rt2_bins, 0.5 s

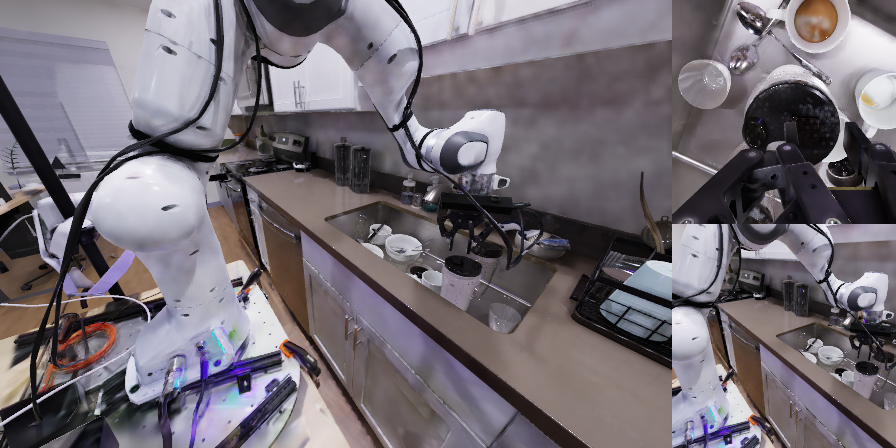R 611 -219 73, 0 -8 -100, -43 90 -8, 39. Camera 29 -416 412, 53 72 -45, 80 -60 -1

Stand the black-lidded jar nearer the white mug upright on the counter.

0 134 127 122 128 128 132 141
